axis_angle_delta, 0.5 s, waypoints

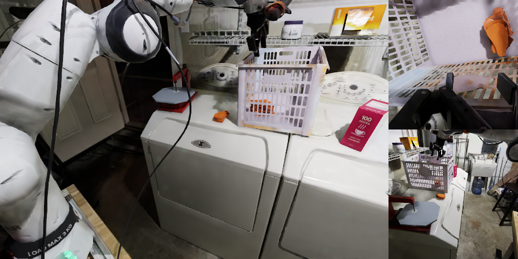R 851 -94 306, 43 -3 -90, -90 -2 -43, 59. Camera 44 -455 449, 62 58 -52, 67 -75 -4

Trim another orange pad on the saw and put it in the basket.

position: -8.4 8.4 1.8; rotation: 0.41 0.03 -0.91 38.5; gripper: 6.0
